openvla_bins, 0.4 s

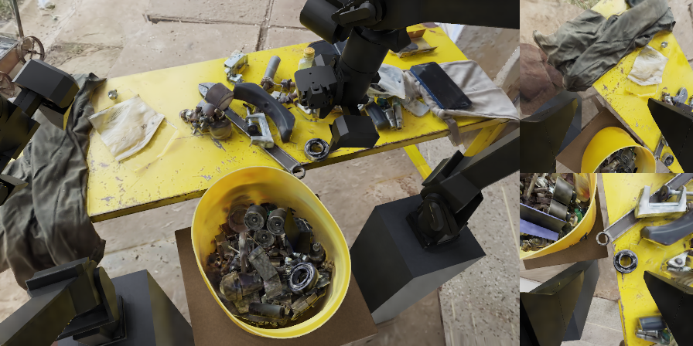R 120 -76 632, -17 59 79, -13 -81 57, 73. L -297 -27 491, -13 24 96, 42 -87 27, 85. Camera 592, 1 -55 -84

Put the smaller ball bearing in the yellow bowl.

132 124 150 128 132 138 215 128 128 128 128 128 128 255
